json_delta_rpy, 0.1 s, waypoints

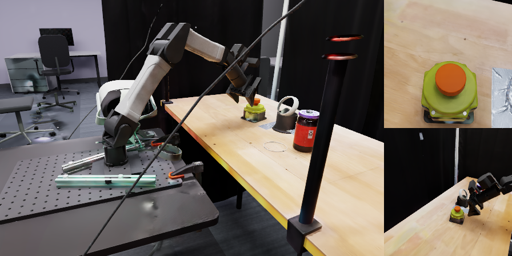R 542 232 90, 66 29 -69, 40 -92 0, 74. Camera 8 -718 398, 28 89 -37, 95 -30 0

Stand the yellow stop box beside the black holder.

{"arm": {"position": {"x": -34.8, "y": -16.3, "z": 53.0}, "rotation": {"roll": 1.1, "pitch": -3.2, "yaw": -0.5}, "grip": 1.00}}
